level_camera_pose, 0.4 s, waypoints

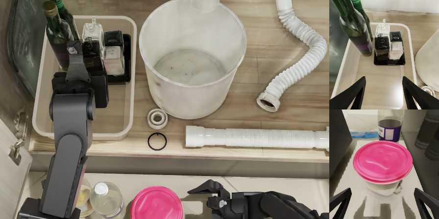R 69 1121 230, -92 40 4, 4 0 100, 99. L -167 835 457, -2 66 75, 100 0 3, 56. Camera 1234, 0 91 42, 100 0 0
R517780308408540504504500600099 L458709364498566575600500503056

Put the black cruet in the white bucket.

R517780308409541504504500600099 L458711377495573568600499507056
